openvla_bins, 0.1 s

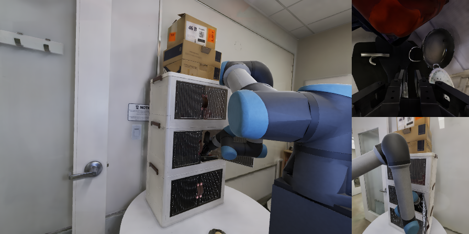R 181 253 999, -49 60 63, 28 -58 77, 17. Camera 626, 5 -100 -4

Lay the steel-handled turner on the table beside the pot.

128 129 125 128 129 126 51
